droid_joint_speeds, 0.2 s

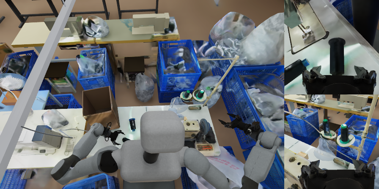R joints 56 -42 -65 95 38 -25 -80, 300 -566 369, 72 41 -56, 51 -86 3, 89. L joints 81 -25 -21 -110 6 -21 64, 239 223 68, -8 -62 -78, -88 42 -24, 89. Camera -141 22 1421, 53 1 -85, -2 -100 -3

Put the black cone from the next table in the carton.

[0.00, 0.00, 0.00, 0.00, 0.00, 0.00, 0.00, 0.00, -0.14, -0.24, 0.22, 0.03, 0.26, 0.07, -0.01, 0.07]
